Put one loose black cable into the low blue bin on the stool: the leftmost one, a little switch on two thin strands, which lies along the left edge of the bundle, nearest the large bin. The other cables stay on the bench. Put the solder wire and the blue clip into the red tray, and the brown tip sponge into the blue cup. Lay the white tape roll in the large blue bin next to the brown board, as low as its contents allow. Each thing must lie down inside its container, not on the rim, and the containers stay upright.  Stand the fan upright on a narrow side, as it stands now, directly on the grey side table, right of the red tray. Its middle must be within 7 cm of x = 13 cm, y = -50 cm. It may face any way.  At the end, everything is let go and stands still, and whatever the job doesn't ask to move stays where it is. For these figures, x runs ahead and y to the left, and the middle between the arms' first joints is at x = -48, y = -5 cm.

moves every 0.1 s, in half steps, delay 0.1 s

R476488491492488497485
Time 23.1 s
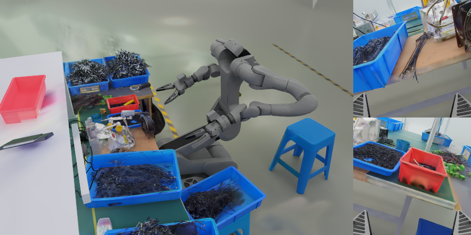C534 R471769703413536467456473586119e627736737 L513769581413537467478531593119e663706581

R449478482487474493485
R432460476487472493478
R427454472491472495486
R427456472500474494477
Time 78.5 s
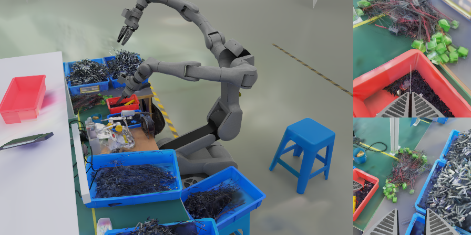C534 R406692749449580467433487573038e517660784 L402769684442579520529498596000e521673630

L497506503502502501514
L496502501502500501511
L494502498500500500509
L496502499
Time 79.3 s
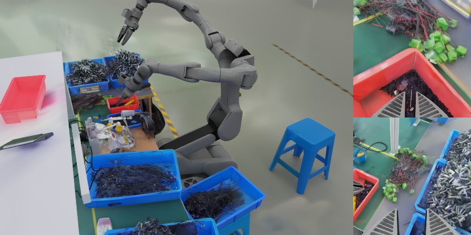C534 R406692749449580467433487573038e517660784 L401771684442579520530497595011e520675630

hold
hold
hold
L497500497
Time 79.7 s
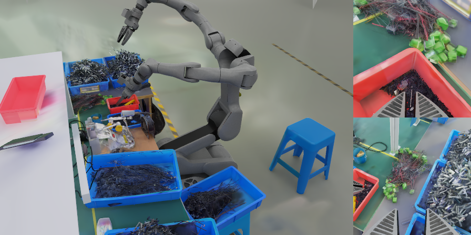C534 R406692749449580467433487573038e517660784 L401770685442579521530497595011e520675630

hold
hold
L502500505
L501500504
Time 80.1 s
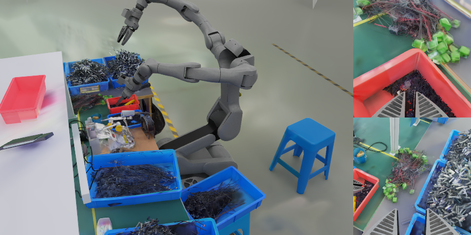C534 R406692749449580467433487573038e517660784 L401770684442579520530497595011e520675630

hold
hold
hold
hold
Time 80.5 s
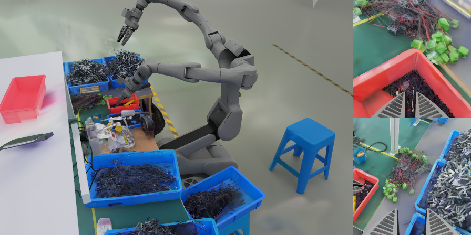C534 R406692749449580467433487573038e517660784 L401770684442579520530497595011e520674629

L515460512499502502500
L530420523501504503500
L524420538502508505500
L515446548502508507500
L516472563504510508508e498502489
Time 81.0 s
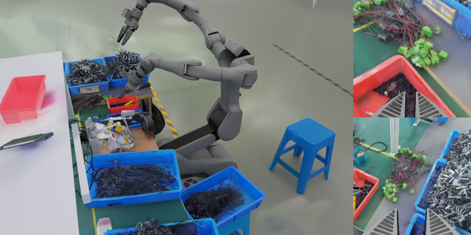C534 R406692749449580467433487573038e517660784 L407761691442578523534498594011e521669625

L518482570504512508508e495512490
L521504565504512508520
L521508565504512508517
L523506568505512510525
